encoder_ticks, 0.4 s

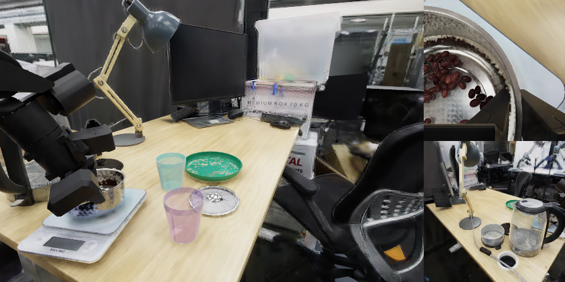R joints -3 86 41 -21 11 30, 311 -46 77, 39 -21 -90, -56 -83 -5, 4. Camera 76 -378 316, 86 39 -33, 43 -90 3
2019,3022,2512,1810,2169,2388,4

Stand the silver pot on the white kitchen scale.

2016,3024,2503,1824,2167,2388,24
